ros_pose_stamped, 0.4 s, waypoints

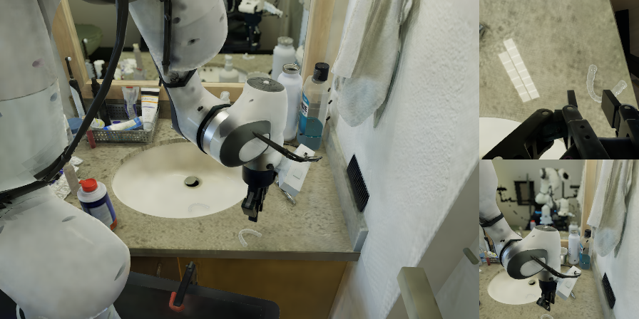R 372 -213 66, 0 1 -100, -98 18 0, 32. Camera -206 -287 714, 75 15 -64, 21 -98 1
pose: {position: {x: 0.3717, y: -0.2131, z: 0.0659}, orientation: {x: -0.640, y: 0.768, z: 0.002, w: 0.005}}
gripper: {position: 0.0318}

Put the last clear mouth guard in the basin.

pose: {position: {x: 0.3588, y: -0.2284, z: 0.0044}, orientation: {x: -0.639, y: 0.769, z: 0.003, w: -0.001}}
gripper: {position: 0.0316}
